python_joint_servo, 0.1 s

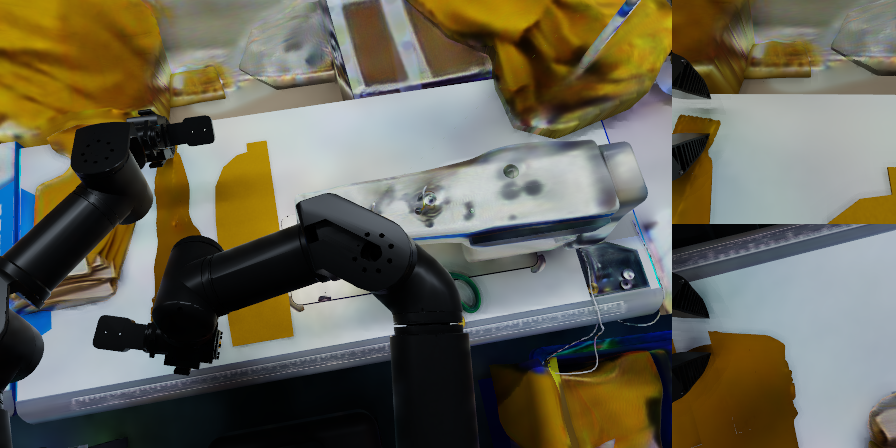R joints 81 -173 -73 -104 -127 55 -35, 289 96 14, 6 20 -98, 96 -27 0, 28. L joints -85 12 -98 -53 9 40 -45, 703 111 20, 47 0 -88, -88 1 -47, 29. Camera 187 -150 955, 29 -5 -96, -17 -99 0
right.servo_j([1.419, -3.015, -1.278, -1.819, -2.217, 0.952, -0.616])
right.gripper.move(0.028)
left.servo_j([-1.485, 0.215, -1.715, -0.922, 0.152, 0.691, -0.779])
left.gripper.move(0.029)

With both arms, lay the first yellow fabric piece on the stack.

right.servo_j([1.428, -3.025, -1.273, -1.809, -2.209, 0.951, -0.615])
left.servo_j([-1.473, 0.199, -1.714, -0.882, 0.150, 0.669, -0.774])
left.gripper.move(0.028)
